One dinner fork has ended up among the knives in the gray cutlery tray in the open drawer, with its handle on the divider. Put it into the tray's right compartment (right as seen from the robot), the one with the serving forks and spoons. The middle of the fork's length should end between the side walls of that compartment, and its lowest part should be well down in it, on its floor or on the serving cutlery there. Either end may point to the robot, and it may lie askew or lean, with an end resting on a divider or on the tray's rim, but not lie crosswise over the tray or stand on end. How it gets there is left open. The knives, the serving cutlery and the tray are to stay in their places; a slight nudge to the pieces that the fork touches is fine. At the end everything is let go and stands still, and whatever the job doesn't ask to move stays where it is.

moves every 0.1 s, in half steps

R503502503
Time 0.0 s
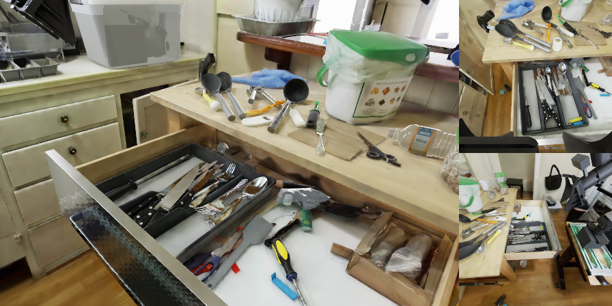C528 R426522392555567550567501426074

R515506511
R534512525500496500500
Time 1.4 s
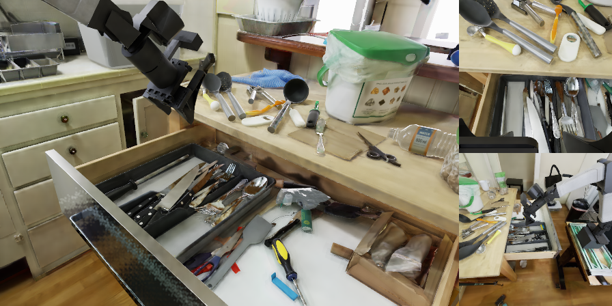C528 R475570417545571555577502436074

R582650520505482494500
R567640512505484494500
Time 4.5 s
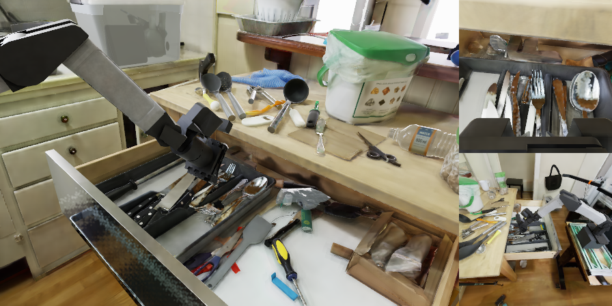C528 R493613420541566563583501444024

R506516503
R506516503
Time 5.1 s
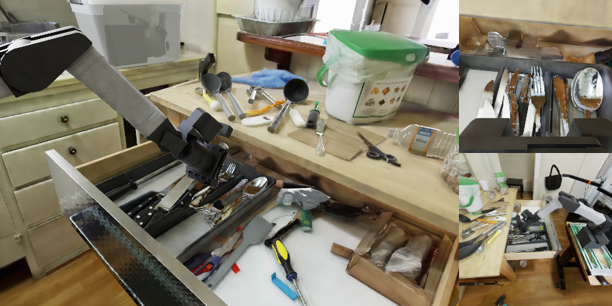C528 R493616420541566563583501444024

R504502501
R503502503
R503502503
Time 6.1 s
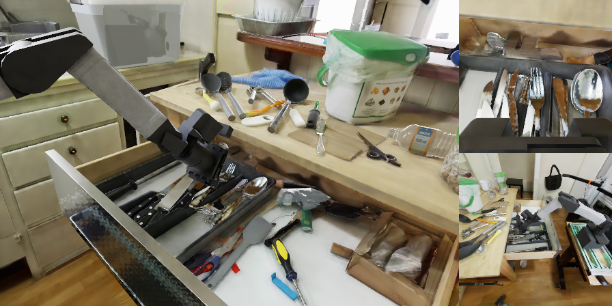C528 R494616420542565563583501444024

R500500500500500500476
R500500500500500500476
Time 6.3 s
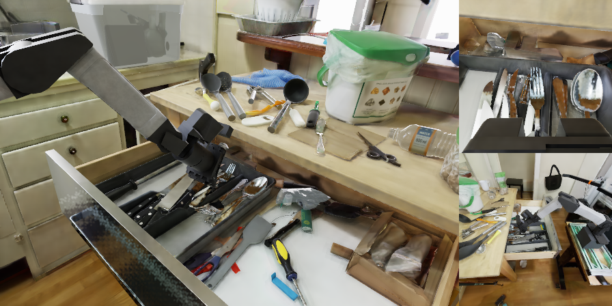C528 R494616420542565563583501444009

R500500500500500500489
R500500500500500500494
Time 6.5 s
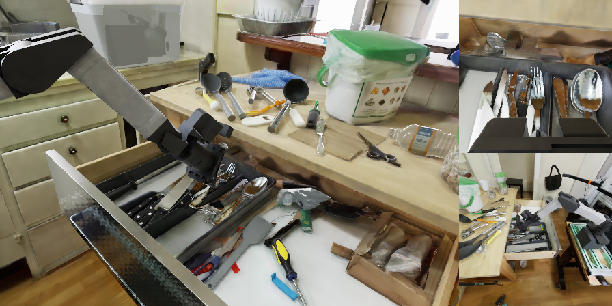C528 R494616420542565563583501444006

R500500500500500500494
R500500500500500500494
R503486503501500499494
R507472504
R512450508504500496494
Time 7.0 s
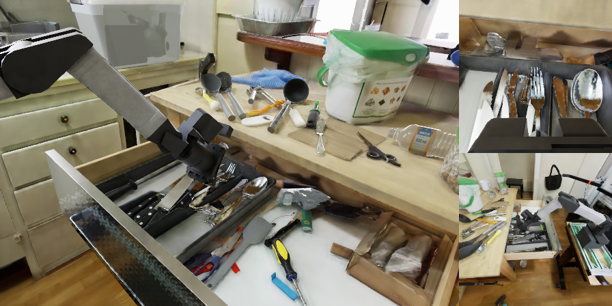C528 R494616420542565563583501444006

R516430509504500493494
R514416502504500493494
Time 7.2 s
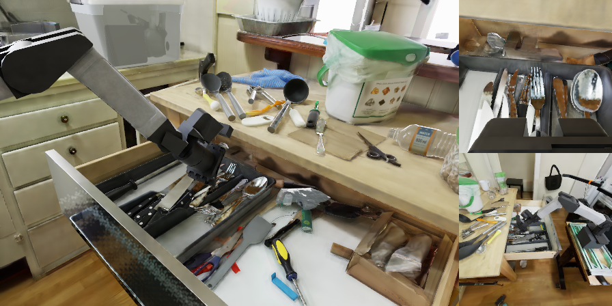C528 R494616420542565563583501444006

R514400494504502493494
R511392473504506493494
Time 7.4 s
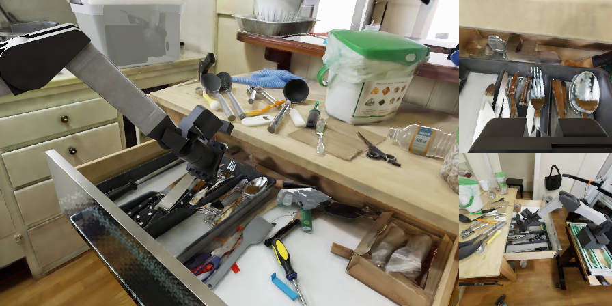C528 R494613420542565563583501444006

R508394453505510494494
R502412429504512496494
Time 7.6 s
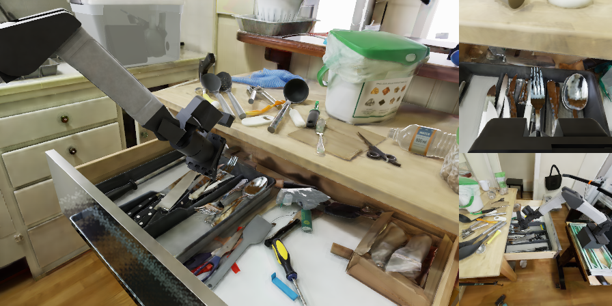C528 R494607416544565562582500442006

R503430416505514494494
R503446438504510493494
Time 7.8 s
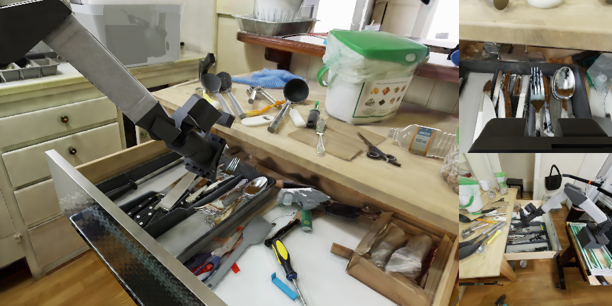C528 R494605408546565560579501439006

R501456439504510493494
R501458442505510491494
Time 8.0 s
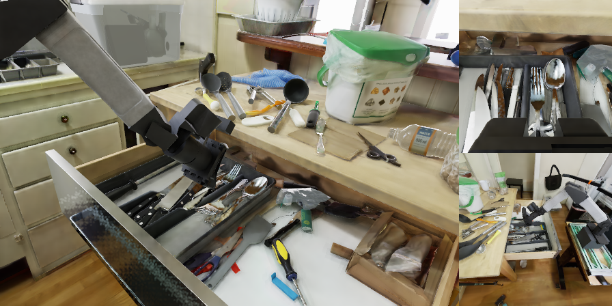C528 R493606402547566558577501436006

R499454453505506491494
R503460452507506490494
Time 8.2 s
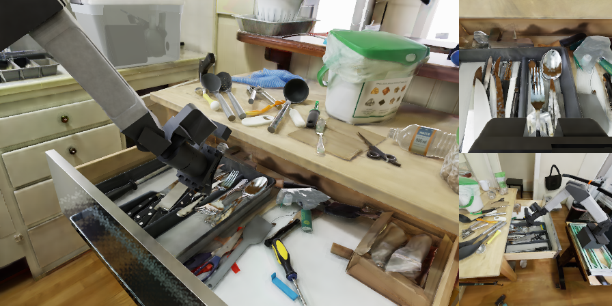C528 R491608398548567557575502434006

R508466440506508487494
R507466447505508488494
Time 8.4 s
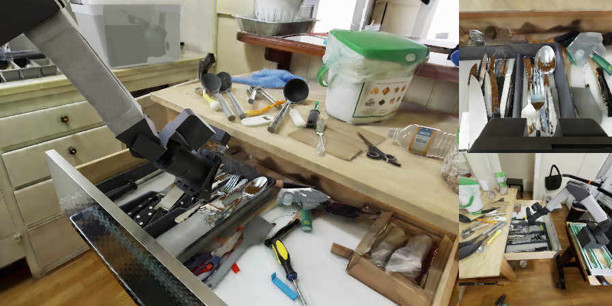C528 R491609392549566556573503432006

R506480449504506490494
R508484459505504488494
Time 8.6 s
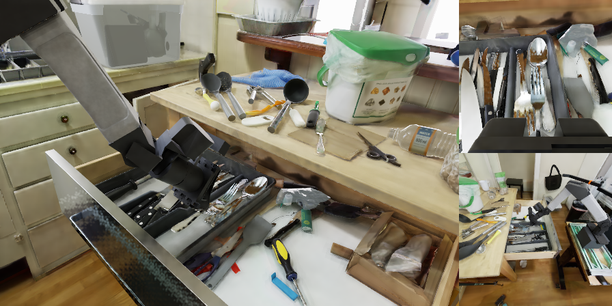C528 R490610387551566555571503430006

R506482473505502488494
R502494480504500490494
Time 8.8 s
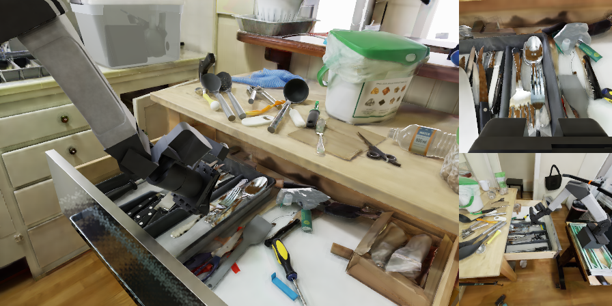C528 R491611385552565554570503429006

R502502489501498493494
R498510493501496493494
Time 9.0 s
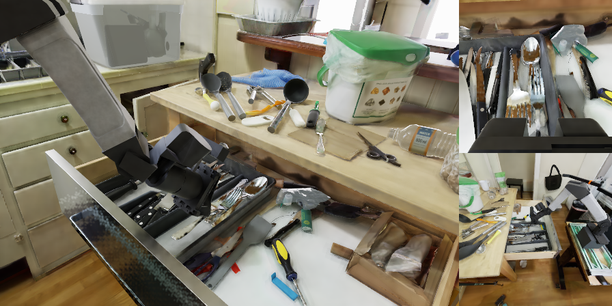C528 R492611384554564555570502429006

R493518493
R488520492
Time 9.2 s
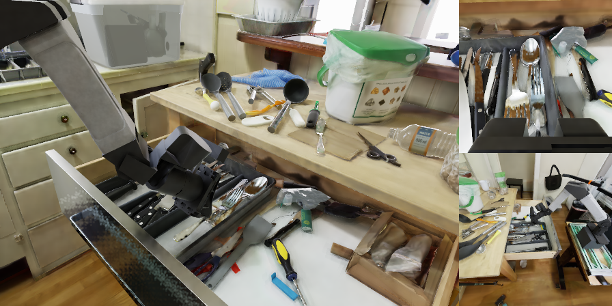C528 R492612384555563555571501429006

R487522494
R488518495
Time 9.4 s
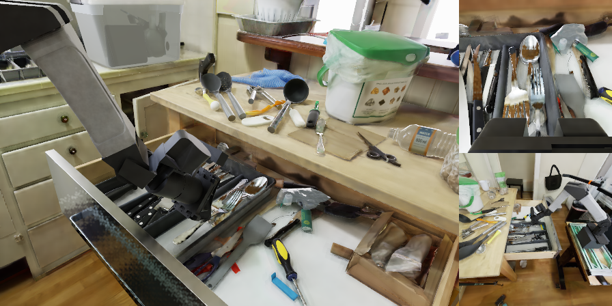C528 R492614383554563555571501429006

R490520496
R490520496
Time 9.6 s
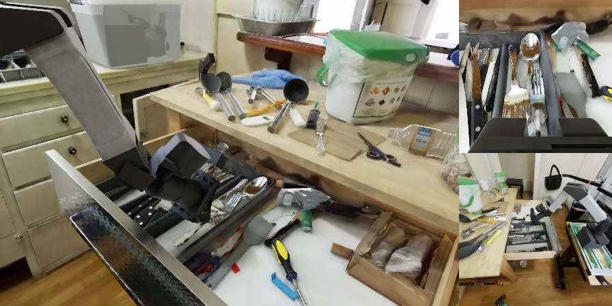C528 R491615383554563555571501429006

R493518496
R494514497
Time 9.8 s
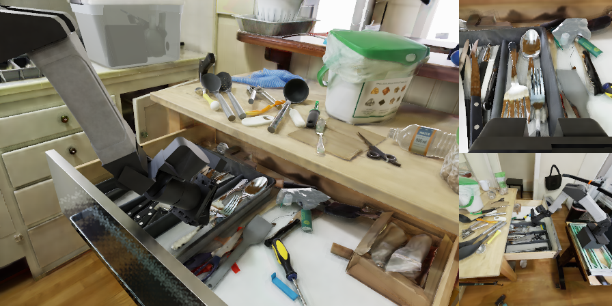C528 R491617383554564555571501429006

R497506497
hold
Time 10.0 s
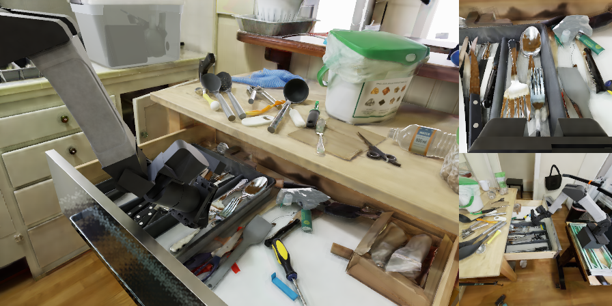C528 R490618383553564555571502429006

R501494499
R501492499
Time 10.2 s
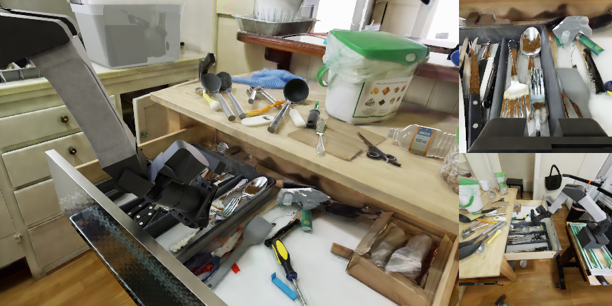C528 R491618383554564555571501430006

R499494499
R497496500
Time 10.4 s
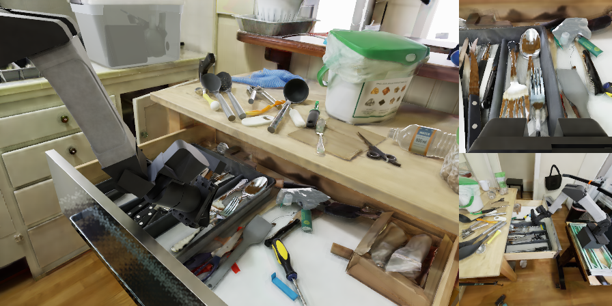C528 R491618383554563556571501430006

R496498499
R494498500
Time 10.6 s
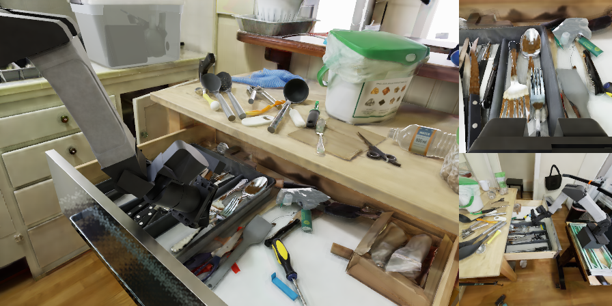C528 R491618383554563556571501430006

R497498500
R500496500
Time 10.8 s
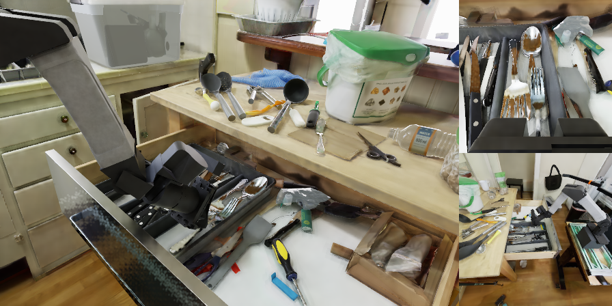C528 R490618383554564556571501430006

R503492500
R501492501
R501494501
R503492503
R504492501
R504492501
R504492501
R504492501
R504492501
R504492501
R504492501
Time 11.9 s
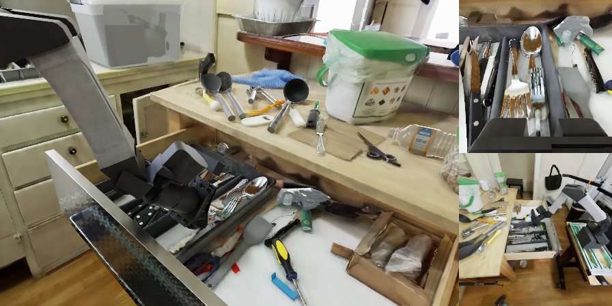C528 R490618383554564556571501430006

R503494500
R501498501
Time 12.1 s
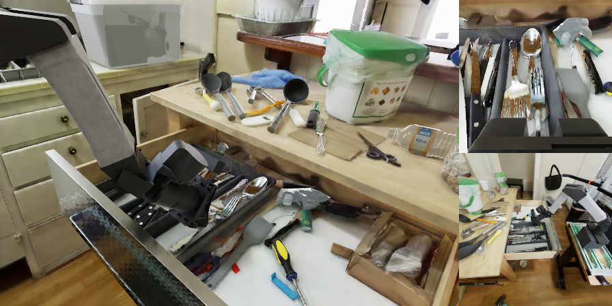C528 R490617383554563556571501430006

hold
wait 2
R500502500500500503514
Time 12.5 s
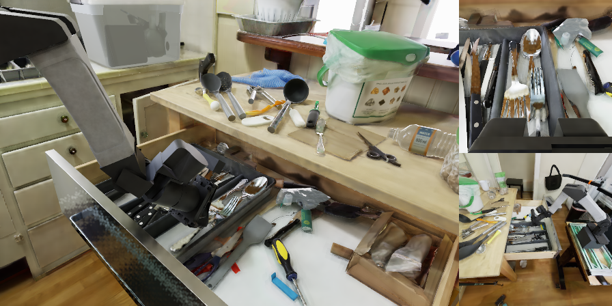C528 R490617383554563556571501430007

R500502500500500503514
R500502500500500503514
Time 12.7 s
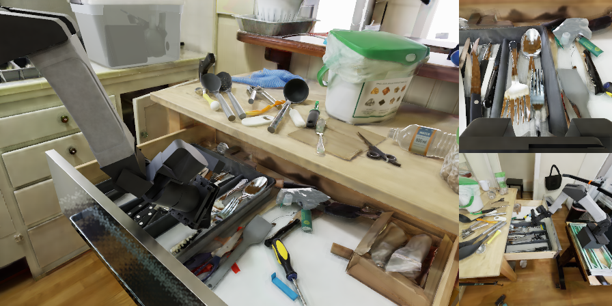C528 R490617383554563556571501430022

hold
hold
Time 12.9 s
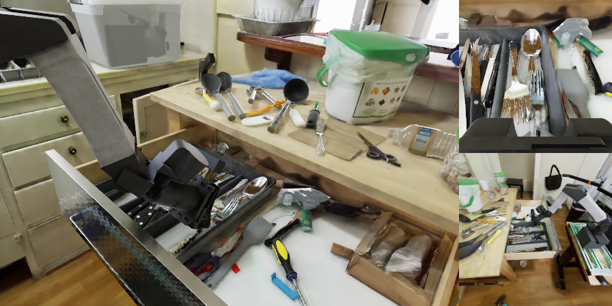C528 R491617383554563556571501430021

hold
hold
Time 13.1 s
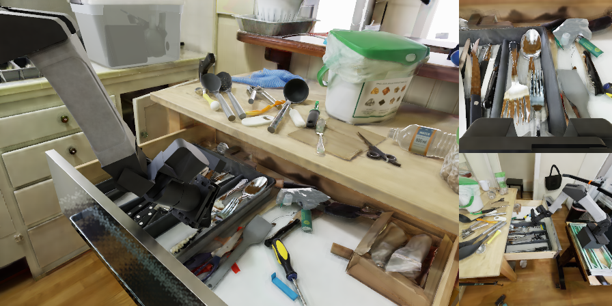C528 R491617383554563556572501430021

R500492500500500500500
R504480501500500497500
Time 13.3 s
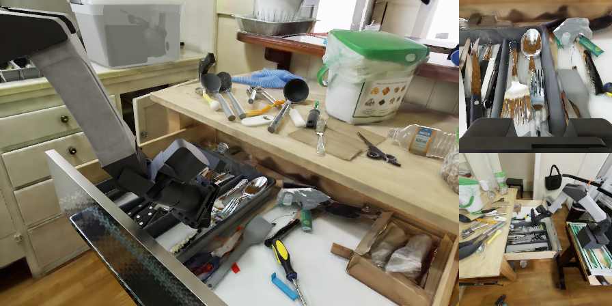C528 R490617383553564556572501430021

R507458501
R510438501501500493500
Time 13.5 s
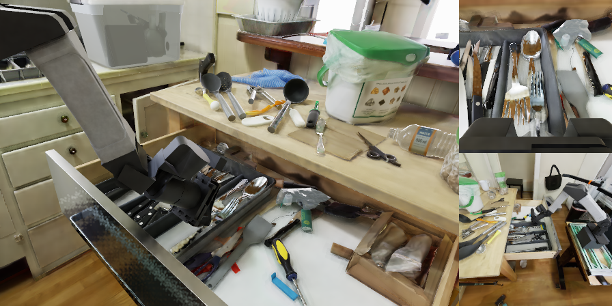C528 R491614383554563556572501430021

R506426497503500494500
R495426493
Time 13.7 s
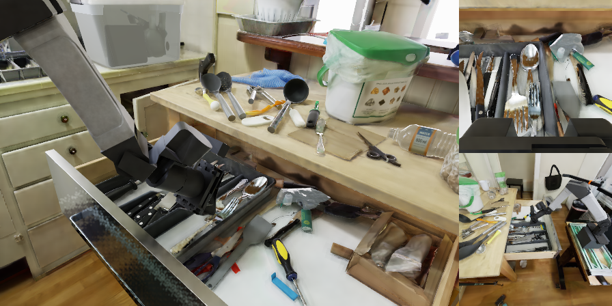C528 R494606384556560557572499430021

R478434483
R463442475497502506500
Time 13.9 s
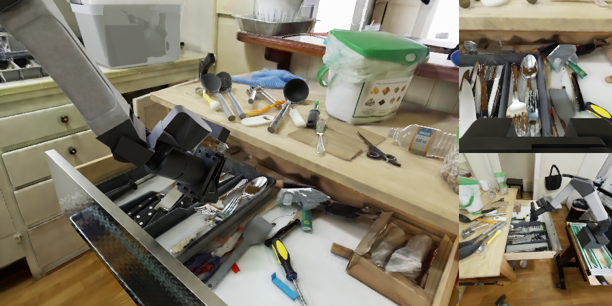C528 R494599383557559557571498430021

R457454470498500509500
R456464468496500510500
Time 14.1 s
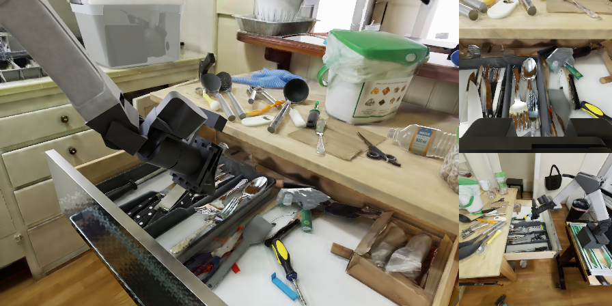C528 R492593381558559557571499430021

R460480472496500507500
R459492474496500507500
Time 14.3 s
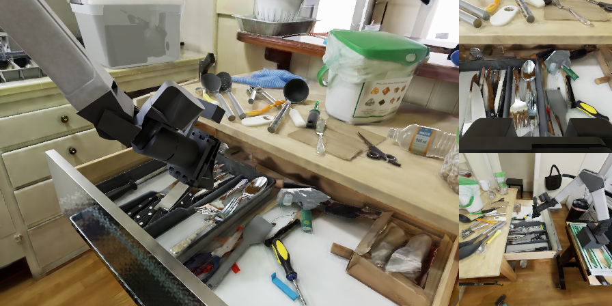C528 R491589379558559557571498429021

R465510482496498507500
R473518489496498507500
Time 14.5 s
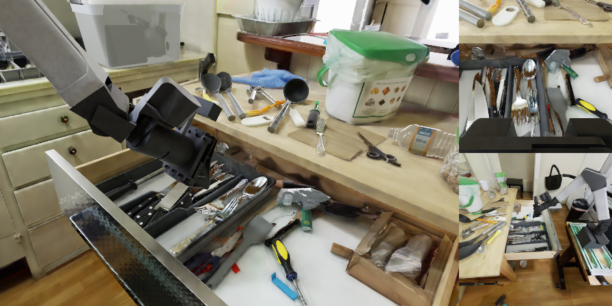C528 R490588378557559557571499429021

R480520493496498507500
R481520494497498506500
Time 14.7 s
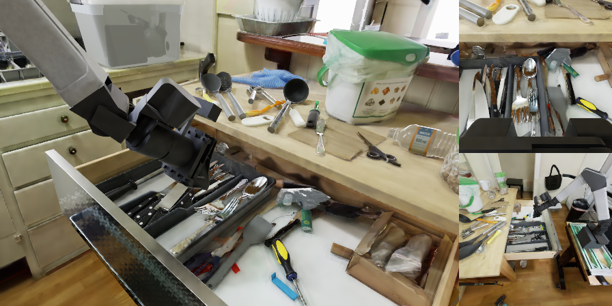C528 R489588378557560556571499430021

R483518492
R484516494
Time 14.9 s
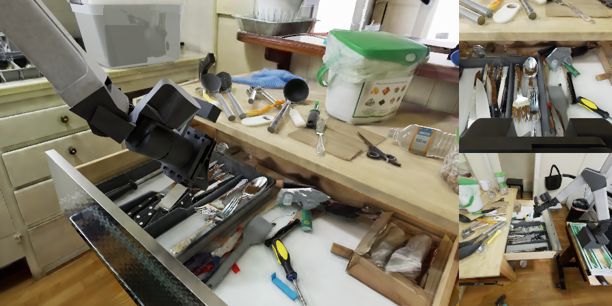C528 R488589378556560557571500430021

R487514494
R493508496
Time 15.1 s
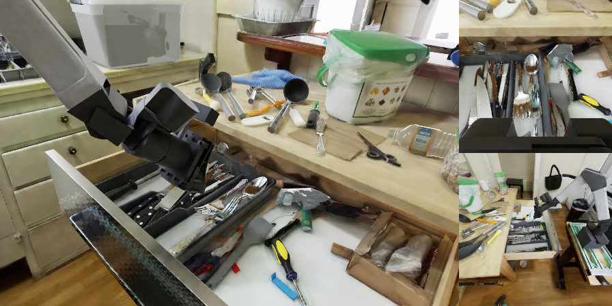C528 R487590377555561556571500430021

hold
hold
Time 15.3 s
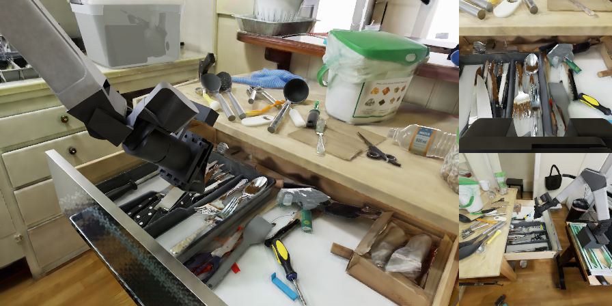C528 R487590377555562556572500430021

hold
hold
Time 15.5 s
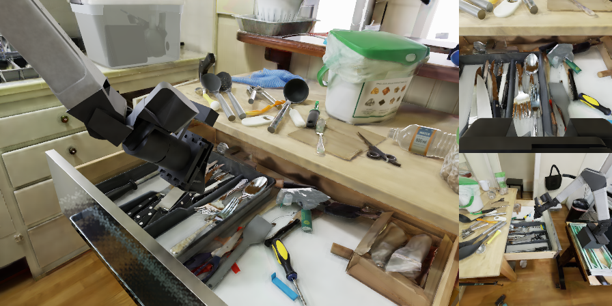C528 R487590377555562556572500430021

hold
hold
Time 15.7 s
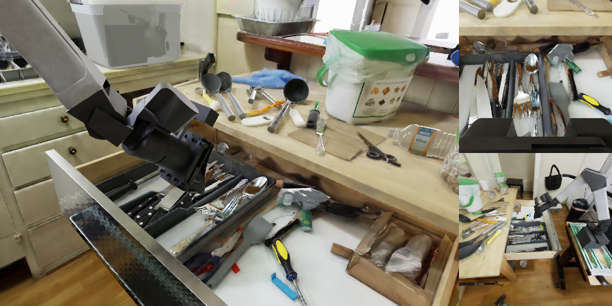C528 R487590377555562556572500430021

hold
hold
